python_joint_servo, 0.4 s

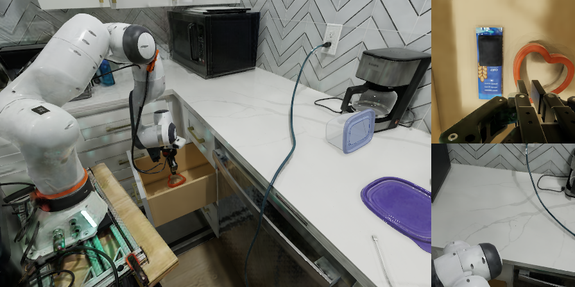R joints 20 54 0 -123 -35 174 68, 425 194 -357, -2 -6 -100, 23 97 -6, 12. Camera 29 -605 418, 54 62 -57, 74 -67 -2
arm.servo_j([0.349, 0.944, 0.007, -2.147, -0.610, 3.044, 1.185])
arm.gripper.move(0.012)

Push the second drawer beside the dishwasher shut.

arm.servo_j([0.175, 0.600, 0.249, -2.381, -0.563, 2.735, 1.005])
arm.gripper.move(0.000)
